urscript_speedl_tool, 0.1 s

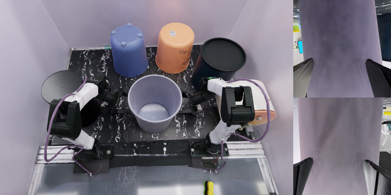R 152 815 380, -84 51 -20, 23 -1 -97, 86. L -101 807 382, 76 65 -11, 22 -10 97, 87. Camera 937, -1 88 47, 100 1 0

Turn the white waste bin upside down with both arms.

speedl(in_tool([0.000, 0.000, 0.000, 0.00, 0.00, 0.00]), a=5) # right
rq_move(6) # right
speedl(in_tool([0.007, -0.017, 0.017, 0.04, -0.11, -0.16]), a=5) # left
rq_move(0) # left
